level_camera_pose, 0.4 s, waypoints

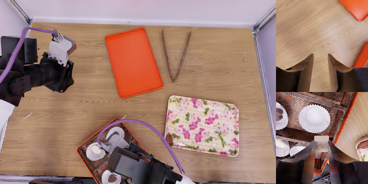R -5 649 -40, -30 93 23, 58 -1 81, 23. L -235 555 217, 29 82 49, 86 1 -51, 29. Camera 752, 0 96 29, 100 0 0
R499662240470593523558499581023 L441639304529582549586501449029

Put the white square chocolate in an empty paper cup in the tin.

R494664240465591523555500584018 L441639304529582549586501449028
